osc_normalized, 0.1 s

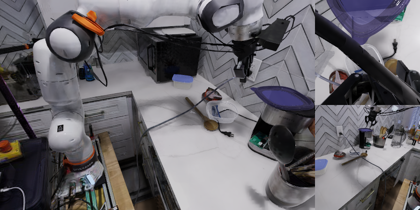R 660 -211 325, 38 -4 -92, -85 -41 -33, 36. Camera 112 -558 582, 36 74 -57, 90 -44 -1

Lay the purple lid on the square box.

[-0.008, -0.059, 0.007, 0.024, 0.002, -0.033, 0.19]
